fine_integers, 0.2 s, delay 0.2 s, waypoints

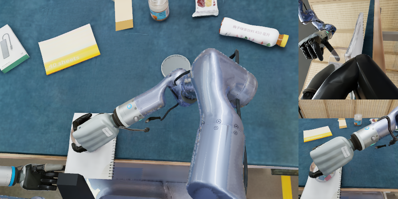R 254 90 105, 32 43 -85, -77 64 3, 105, tips -18 70 136, -24 160 138, -29 81 83, -46 75 77, -61 73 66. L 153 181 10, 44 -86 26, 12 -22 -97, 41, tips 15 91 120, 34 123 143, 31 75 86, 43 76 68, 56 77 54. Camera 24 -208 847, 39 16 -91, 8 -99 -14
25400,9026,10483,-11097,23768,3580,10500,-1830,7047,13616,-2369,16047,13825,-2889,8071,8313,-4639,7482,7749,-6114,7311,6620,15346,18083,1022,-3953,16706,-21662,4053,1474,9076,12005,3390,12346,14309,3149,7541,8633,4265,7594,6830,5628,7722,5416

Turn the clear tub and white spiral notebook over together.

24678,10201,8506,-11909,22919,3768,10500,-1830,7047,13616,-2370,16047,13825,-2888,8071,8313,-4639,7482,7749,-6114,7311,6620,15752,16798,1077,-3856,16800,-21624,4674,1474,9076,12005,3390,12347,14309,3149,7541,8632,4265,7594,6830,5628,7722,5416
